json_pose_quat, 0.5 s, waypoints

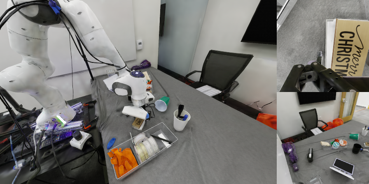R 463 -253 21, 0 0 -100, -64 76 0, 74. Camera 292 -648 553, 33 75 -57, 90 -44 -6
{"arm": {"position": [0.463, -0.253, 0.021], "rotation": [0.001, -0.343, 0.939, 0.001], "gripper": 0.074}}

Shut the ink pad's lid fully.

{"arm": {"position": [0.455, -0.187, 0.105], "rotation": [-0.017, -0.400, 0.916, 0.016]}}
